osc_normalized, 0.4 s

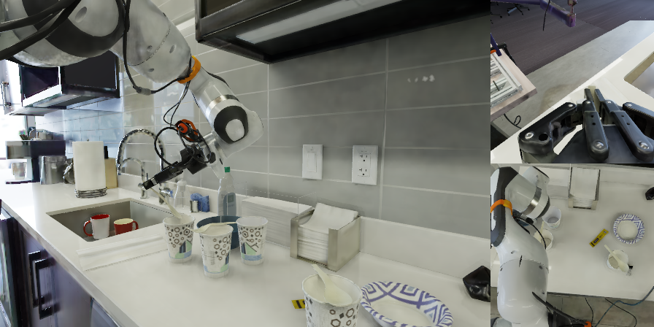R 475 265 218, -67 57 -48, 65 76 -2, 9. Camera 106 -423 345, 74 67 -10, 67 -74 -1

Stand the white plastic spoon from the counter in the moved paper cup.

[0.056, -0.052, -0.188, 0.079, 0.076, 0.009, 0.99]
